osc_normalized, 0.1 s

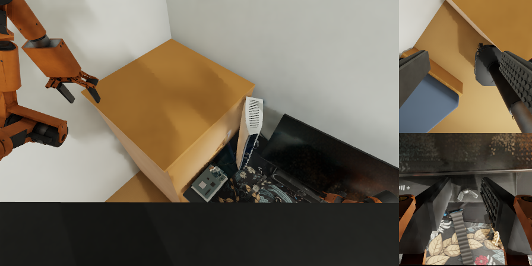R 284 -597 98, 32 -24 -91, -61 -79 -1, 34. L 459 362 600, -1 -1 -100, 0 -100 1, 73. Base. Camera 56 -1 1039, 54 1 -84, 1 -100 -1

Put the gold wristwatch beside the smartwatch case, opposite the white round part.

[-0.038, 0.003, 0.060, 0.042, 0.042, -0.029, -0.60, 0.000, 0.000, 0.000, 0.000, 0.000, 0.000, -1.00, 0.000, 0.000, 0.000]
